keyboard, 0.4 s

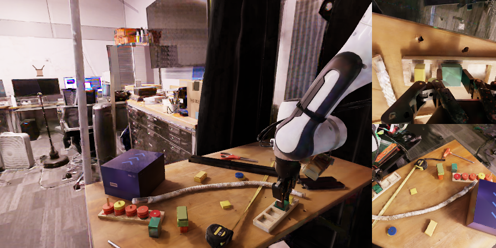R 315 432 611, 0 100 5, -75 3 -66, 31. Camera 469, -1 25 97, 100 2 0

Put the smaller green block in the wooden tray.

> x14
